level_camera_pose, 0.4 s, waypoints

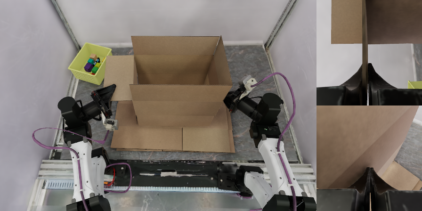R 221 731 435, -66 10 74, 75 3 66, 0. L -200 680 439, 83 4 56, -5 100 2, 2. Camera 977, -4 88 47, 100 4 0
R555683359434510574575503566000 L450670360583504556495600502002

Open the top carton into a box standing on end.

R556684358431506572572501570000 L453681358585506552496600497000
